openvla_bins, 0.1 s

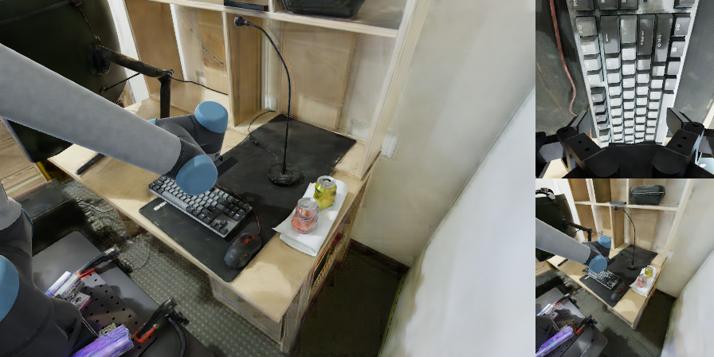R -210 19 835, -29 57 77, -57 54 -62, 85. Camera 649, 1 -75 -66

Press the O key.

128 128 128 128 128 128 254
